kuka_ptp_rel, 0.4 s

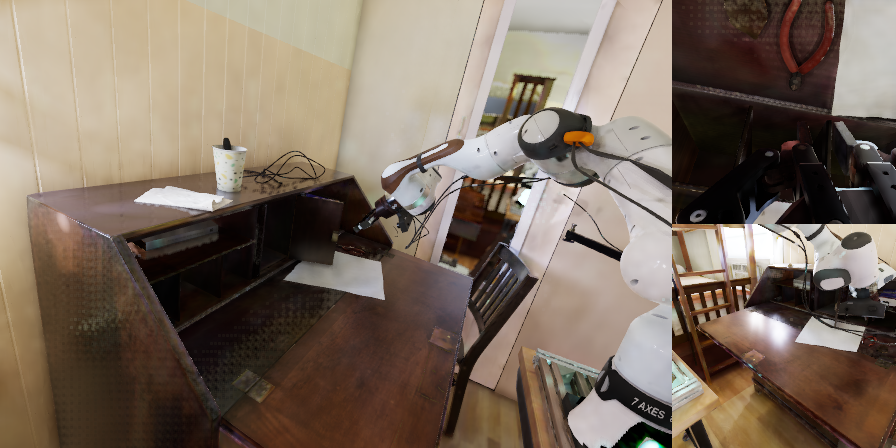R joints -60 54 27 -84 22 167 -75, 665 -508 108, 62 -8 -78, -6 99 -15, 22. Camera 353 589 505, 32 -89 -33, -90 -39 17

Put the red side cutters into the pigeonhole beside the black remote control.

PTP_REL {A1 -1.95, A2 0.57, A3 1.22, A4 0.10, A5 1.73, A6 -2.15, A7 0.99}
GRIP(23.1)
